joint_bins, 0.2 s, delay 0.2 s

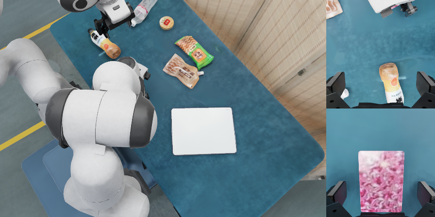R joints 37 19 12 -146 -14 165 -9, 274 97 17, -1 0 -100, 44 -90 0, 85. L joints -1 -41 -1 -153 0 112 45, 331 245 323, 1 1 -100, -100 2 -1, 85. Camera 172 -295 1089, 16 24 -96, 83 -56 0

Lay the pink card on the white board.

128 129 128 128 128 128 128 255 128 128 128 128 128 128 128 255
